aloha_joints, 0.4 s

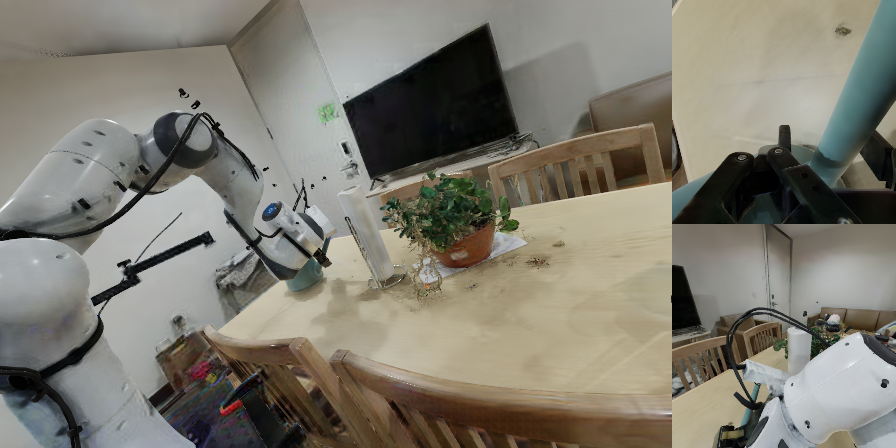R joints 31 56 -5 -98 -48 201 -81, 614 457 76, 46 49 -74, -16 -78 -61, 51. Camera 159 -549 426, 47 85 -22, 75 -52 -40
[0.547, 0.970, -0.083, -1.714, -0.837, 3.503, -1.419, 0.61]

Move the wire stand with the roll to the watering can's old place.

[0.566, 0.684, -0.099, -2.016, -0.762, 3.439, -1.323, 0.61]
